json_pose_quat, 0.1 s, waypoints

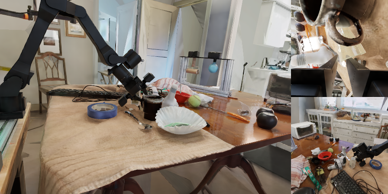R 483 -25 49, 66 -28 -70, -66 24 -72, 17. Camera 124 -673 241, 46 86 -23, 89 -46 8
{"arm": {"position": [0.483, -0.025, 0.049], "rotation": [0.209, -0.522, 0.759, -0.328], "gripper": 0.017}}

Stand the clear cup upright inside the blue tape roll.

{"arm": {"position": [0.483, -0.024, 0.048], "rotation": [0.207, -0.523, 0.759, -0.328], "gripper": 0.003}}
